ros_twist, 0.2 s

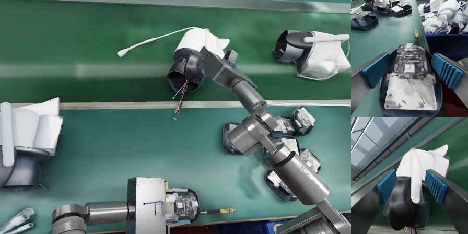R 738 -151 162, 89 19 -41, -7 -84 -54, 50. L 304 -46 46, -1 -82 -58, -100 1 1, 71. Camera 328 33 651, 38 -11 -92, -6 -99 10

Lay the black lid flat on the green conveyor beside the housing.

right_twist: {linear: {x: -0.121, y: -0.047, z: 0.105}, angular: {x: 0.00, y: 0.00, z: 0.00}}
right_gripper: {position: 0.050}
left_twist: {linear: {x: 0.002, y: -0.007, z: -0.012}, angular: {x: -0.02, y: 0.00, z: 0.02}}
left_gripper: {position: 0.031}
